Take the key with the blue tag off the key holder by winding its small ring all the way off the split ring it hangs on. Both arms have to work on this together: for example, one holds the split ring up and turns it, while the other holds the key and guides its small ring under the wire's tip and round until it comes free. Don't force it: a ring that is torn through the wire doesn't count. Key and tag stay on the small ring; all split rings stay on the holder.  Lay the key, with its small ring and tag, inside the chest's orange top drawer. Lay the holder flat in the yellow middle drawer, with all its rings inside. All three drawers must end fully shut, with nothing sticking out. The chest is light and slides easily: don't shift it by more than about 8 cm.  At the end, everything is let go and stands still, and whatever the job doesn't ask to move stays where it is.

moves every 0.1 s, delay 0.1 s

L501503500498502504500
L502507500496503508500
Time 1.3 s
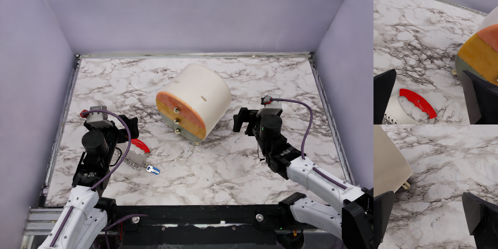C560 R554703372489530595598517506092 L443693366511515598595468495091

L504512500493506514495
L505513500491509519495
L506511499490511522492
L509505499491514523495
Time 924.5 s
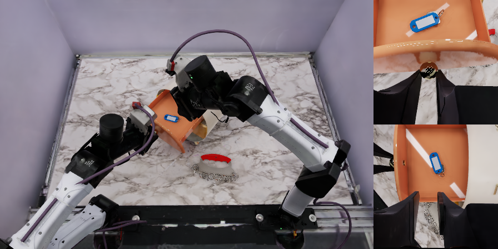C560 R497661353442566548564501577026 L474685349562542566573501432021

R545497497500509498500
R552504497498512496500
R546506499498511495500
R546508505498512496500 L503501503
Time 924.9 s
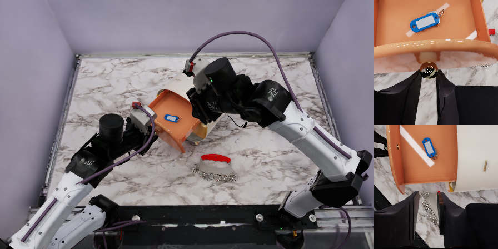C560 R508658349444565551569502573026 L474685349562542566573501432021

R547512511498513496500 L505501506
R552518515497514495500 L507501509
R544515514498513495500 L506502509
R542513512498512496500 L508503511
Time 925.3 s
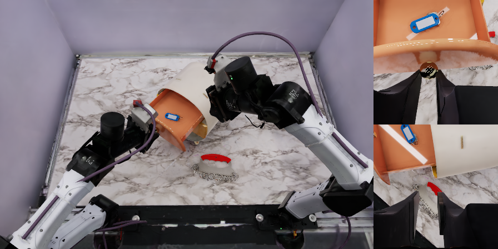C560 R521659352452567557577501564026 L475684351562542567573501432021

R543514512498512497500 L509504513
R548518513498513496500 L512504516
R542516511498511497500 L510505513
R539514509499510498500 L510505513
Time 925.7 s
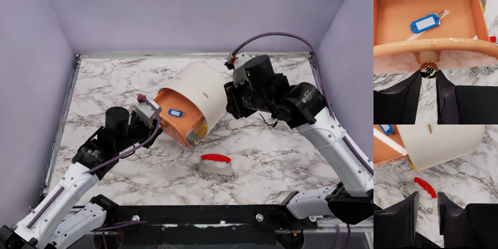C560 R534661356461568562585501553026 L478684355562541566573501431021

R539515508498510498500 L510504513
R544518510498512498500 L512504515
R538515509499510498500 L510504513
R537515507499509498500 L510505513
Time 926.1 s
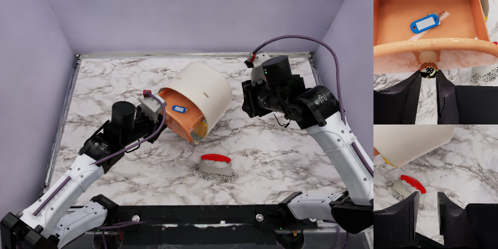C560 R547664358471570565592501540026 L481684359562542566573501431021

R537515505500509499500 L511505513
R542517505500511499500 L512504515
R536515505500509499500 L510504513
R535514503500509499500 L510504513
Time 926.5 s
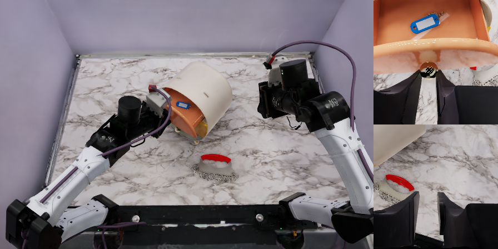C560 R559668358480571568596501527026 L484685363562542566573501431021

R535516502500509499500 L511504513
R540520499499511499500 L512504515
R535517499500509499500 L511504513
R534516497501509499500 L508504509
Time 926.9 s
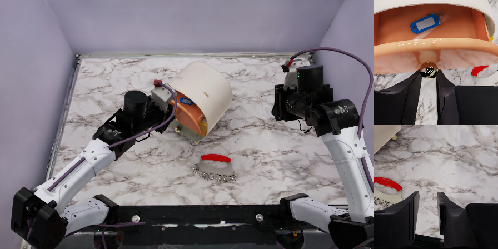C560 R571672357490571569599501514026 L488685367562542566573501431021

R534518495500510499500 L505504506
R539521493500512499500 L504503505
R532517495500509499500 L504503504
R528517495500508500500 L506503507
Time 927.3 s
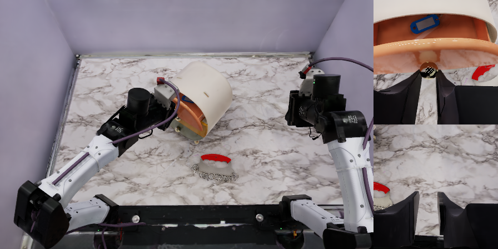C560 R582676354500571570600500500026 L489685369562542566572501431021

R525517494500507500500 L509503510
R518515496499505500500 L509503511
R511511499 L508503510
R503506503 L505503506500499500524
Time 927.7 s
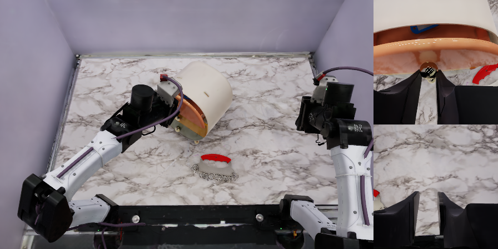C560 R590679351507572570599501490026 L491685372562542566572501431021

R501507503 L503503503500499501524
R501507503 L502503501500498501522
R501507503 L499514497496498503500
R501506503 L497521494494499504500
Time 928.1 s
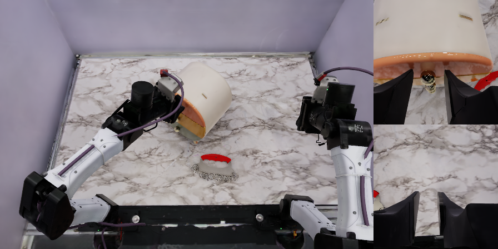C560 R590680351506571570600501490026 L493680375564536569573502431044

R501504502 L496524493492499505500
R501502502 L496525493492499505500
R501502501 L496524493492499505500
R501502501 L496524493492500504500
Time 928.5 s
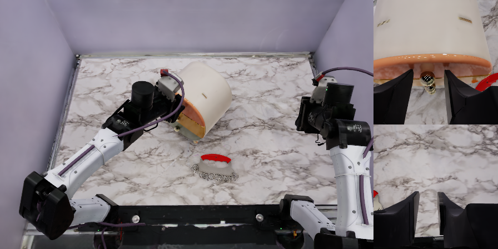C560 R590680352505571570600500492026 L493680375563535569573503432044

R501502500 L492521487493500504500
L488517482494500503500
L483514476496500502500
L479507472
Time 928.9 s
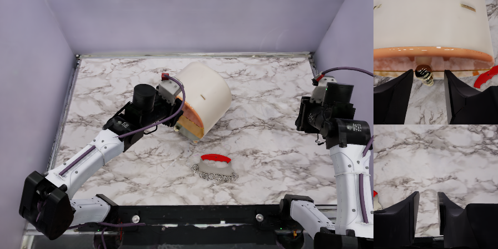C560 R590681352505572570600500492026 L492685372561542567574502432044

L482513477
L488522485
L493524494
L498522499
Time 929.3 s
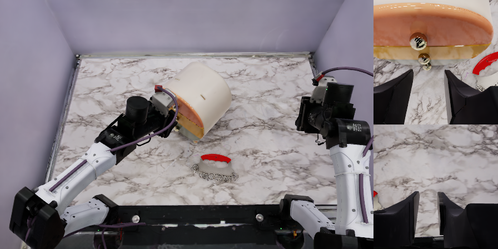C560 R590681352505572570600500492026 L487691365561544567574501432044

L500513503503501498500
L501513504503501498500
L501512504503501498500
L502509504503501498500
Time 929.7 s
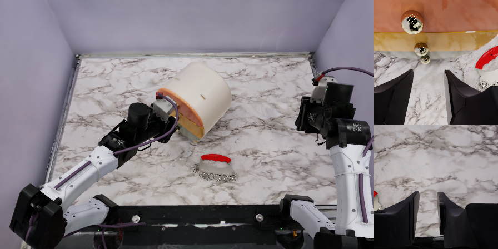C560 R590681352505572570600500492026 L486698364560545566574501432044

L501506503503501498500
L501504503503501498500
L501505503503501498500
L501506502502501498500
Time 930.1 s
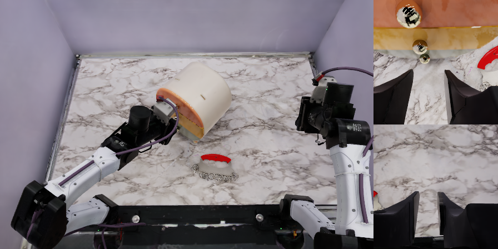C560 R590681352505572570600500492026 L486701365560544566574501432044

L501506502502501498500
L500502502502501498500
L500499502502501498500
L500497502502501498500
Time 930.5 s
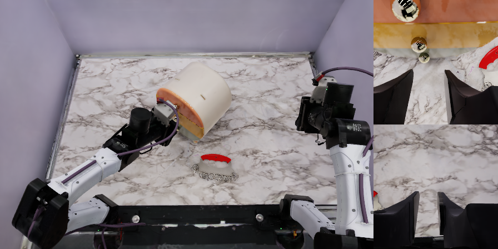C560 R590681352505572570600500492026 L486703365560544566574501432044

L500498502
L500499501
hold
hold
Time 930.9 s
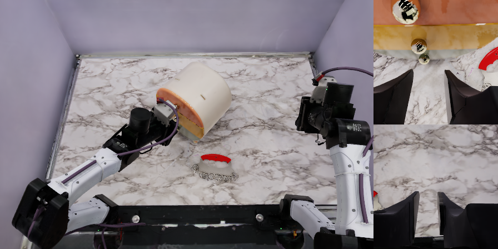C560 R590681352505572570600500492026 L487703365561543566573501432044

hold
L500498501
hold
hold
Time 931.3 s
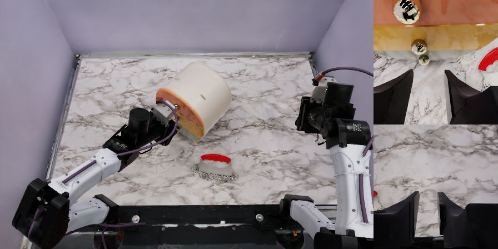C560 R590681352505572570600500492026 L487703365562542566573501432044

hold
L500500505
L501500509
L503501516
L506499521
L510493525
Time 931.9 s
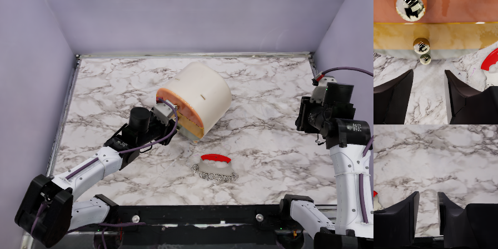C560 R590681352505572570600500492026 L486706367561545566573499432044

L513487527504501499500
L514484524505501498500
L513486520505501499500
L509487514505501499460
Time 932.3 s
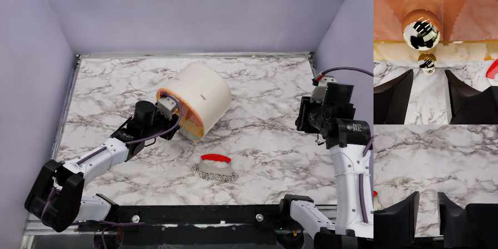C560 R590681352505572570600500492026 L489707372561546565574499432044

L506487510505501499460
L505486507504501499470
L505486507504501499482
L505486507504501499482
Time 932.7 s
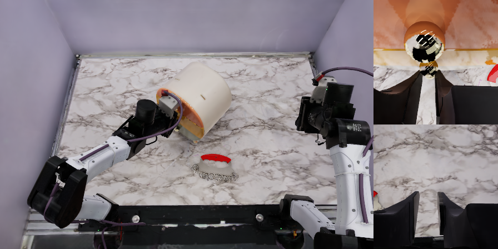C560 R590681352505572570600500492026 L490707374561545565574499432019

L505486507504501499482
L505486507504501499490
L504486506504501499490
L504487505504501499490
L503488504505501499490
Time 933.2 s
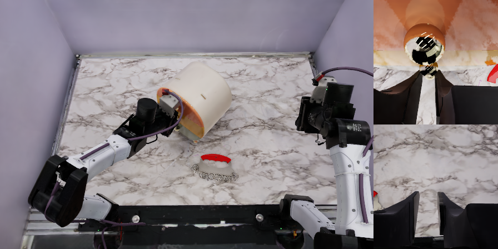C560 R590681352505572570600500492026 L490707374561546565573499432019

L498488498505501498490
L493489492505501498490
L485489483505501498490
L477490473505501498490
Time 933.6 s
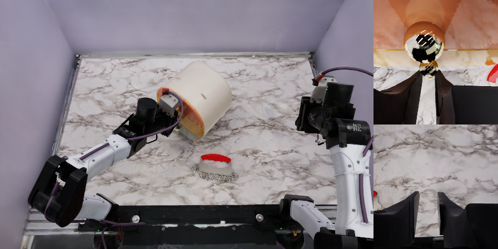C560 R590681352505572570600500492026 L489707374561546565573499432019

L472491467504501498490
L471494466503500498490
L472498466
L473506467
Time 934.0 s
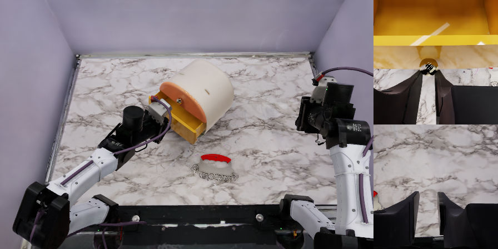C560 R590681352505572570600500492026 L482702366562541567573502432019

L479513473496500501490
L482515476495500501490
L484517478495500501490
L484518478495500501490
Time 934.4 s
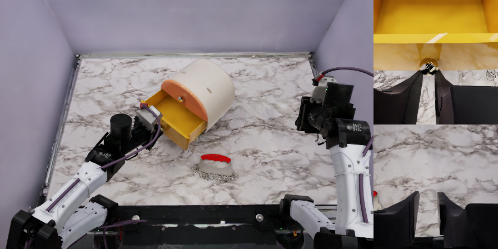C560 R590681352505572570600500492026 L476699359562539568573503431019

L485518479495500501490
L488518482495500501490
L490518484495500501490
L490519485495500501490
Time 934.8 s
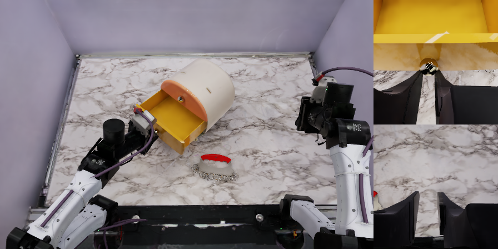C560 R590681352505572570600500492026 L472699355563538568573503432019

L491519485495500501490
L491519485495500501490
L492519487495500502490
L494519489494500502490
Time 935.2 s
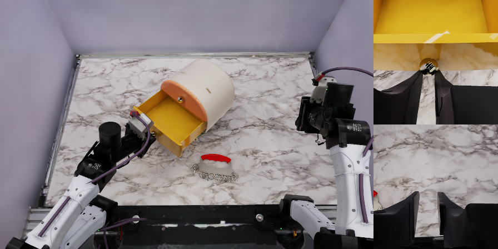C560 R590681352505572569600500492026 L470699353562538568573503432019

L496520492494500502490
L497520493494500501490
L497520493494500501490
L497520493494500502490
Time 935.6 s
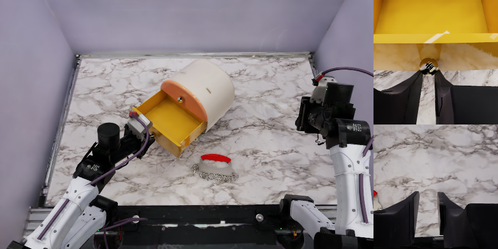C560 R590681352505572569600500492026 L470699353562538568573503432019

L497519493495500501490
L498517494495500501490
L499513495496500501490
L500507497497500500490
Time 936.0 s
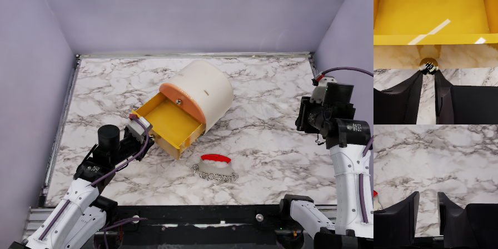C560 R590681352505572569600500492026 L469702352562540567573502432018

L500503498
L500503498
L501502498
L501502498
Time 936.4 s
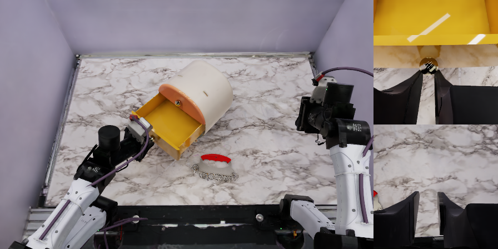C560 R590681352505572569600500492026 L469703351562541567573502432018

hold
hold
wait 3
L499501500
L499503499
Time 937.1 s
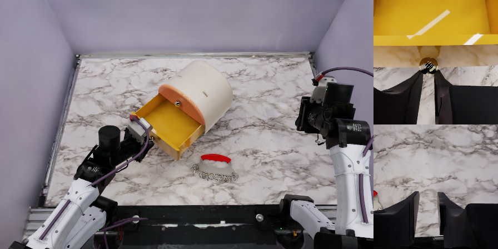C560 R590681352505572569600500492026 L469704351562542567573501432018

L498505498
L498505497
L498501499502500499490
L496501500
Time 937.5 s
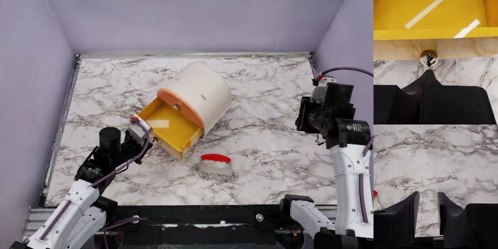C560 R590681352505572569600500492026 L469706349563542565572500431000

L495504500
L500500500500500500500
L500500500
hold
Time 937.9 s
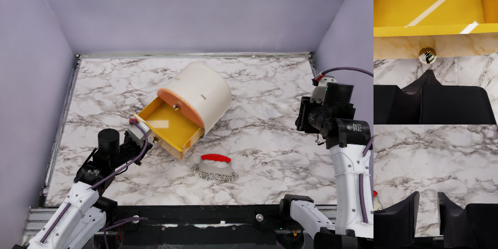C560 R590681352505572569600500492026 L469706349564541565571500430000

L499498502
L499498502
L498498502
L498496503501498500540
L499494504501497501540
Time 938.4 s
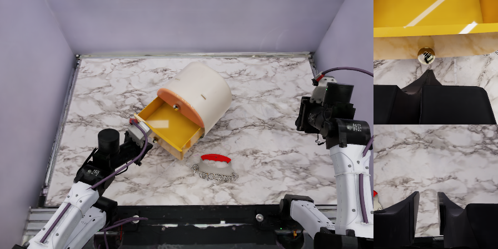C560 R590681352505572569600500492026 L469706349564541564571499430003

L500492504501497501537
L499488506502496501506
L499486507502496501500
L499486507502495501500
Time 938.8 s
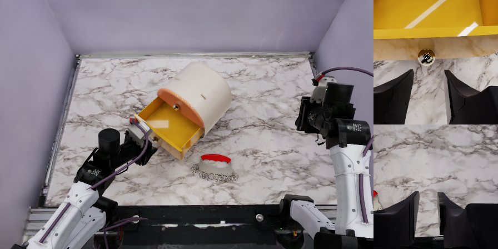C560 R590681352505572569600500492026 L469705349564541565572500430043

L500491507501496502500
L501495508500496502500
L501497509500497502500
L502496511500497501500
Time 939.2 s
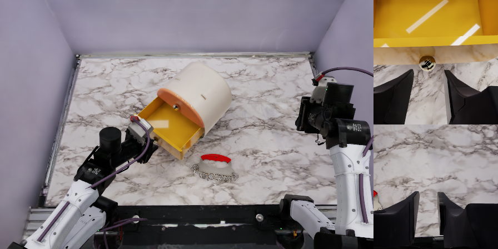C560 R590681352505572569600500492026 L470703350563541566573500431043

L504492512502497500500
L505489513503497500500
L505488513504498500500
L502488511504497500495
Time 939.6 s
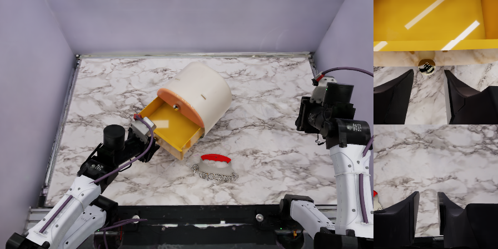C560 R590681352505572569600500492026 L472705351562543565573499431043

L500489510504497500495
L500489507504498500492
L500489507504498500492
L500490506503498500492
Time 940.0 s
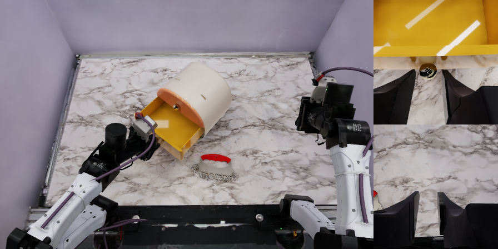C560 R590681352505572569600500492026 L472705353562543566573499432036

L500490506503498500492
L500491505503498500492
L499495504502499500492
L499499502500499500492
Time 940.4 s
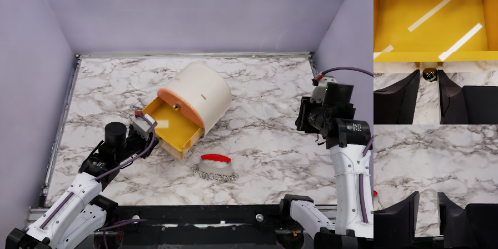C560 R590681352505572569600500492026 L472703354561542567574501433025

L499500501500499500492
L499500501500499500492
L499500501500499500495
L499500500500500500495
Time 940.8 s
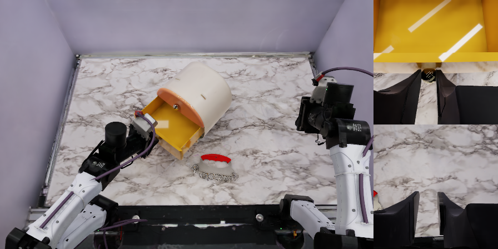C560 R590681352505572569600500492026 L472702354561541568574501433022

L499500500500500500506
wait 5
L498500498
L497500496
L495500493
L493501491
L492501491
